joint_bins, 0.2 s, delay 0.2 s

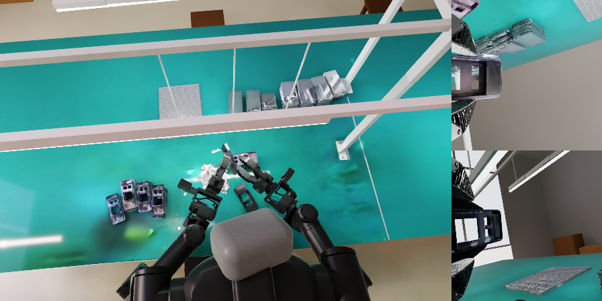R joints 6 -21 17 -98 -114 27 12, 462 -26 180, 72 69 9, -7 20 -98, 74. L joints 1 26 -41 -111 93 -19 7, 489 8 187, 90 -43 -7, -3 -23 97, 54. Camera 59 43 1290, 38 -2 -93, -9 -100 -1

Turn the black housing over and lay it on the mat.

127 126 127 130 126 130 130 93 129 130 129 125 129 128 128 119
